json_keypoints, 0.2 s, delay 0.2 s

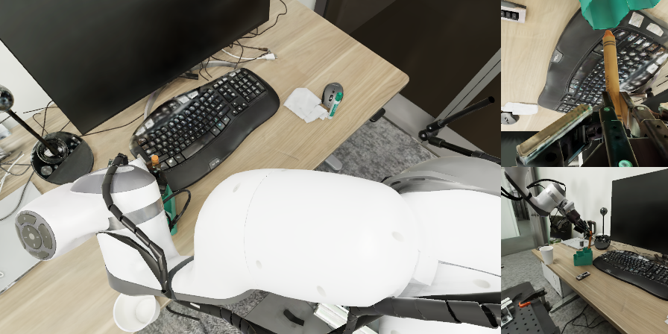R 695 264 202, 40 -54 -74, 86 50 10, 14. Camera 309 311 857, 34 -30 -89, -64 -77 1
{"arm": {"points": [647.3, 328.8, 291.3, 680.4, 256.0, 200.2, 709.6, 272.8, 203.6]}}

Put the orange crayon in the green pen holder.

{"arm": {"points": [649.9, 338.0, 240.7, 688.8, 268.6, 150.2, 706.1, 278.6, 152.3]}}
